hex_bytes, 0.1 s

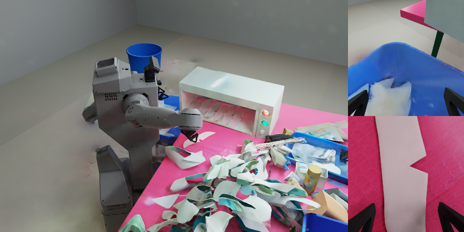R 121 1284 1611, 35 91 21, 52 -1 -86, 75. L -71 1269 2174, 87 36 33, 35 0 -94, 89. Base. Camera 1315, 0 56 83, 100 0 0

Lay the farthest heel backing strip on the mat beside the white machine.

8427F87A880981580628B7F180B8197FD81880D01B800800800
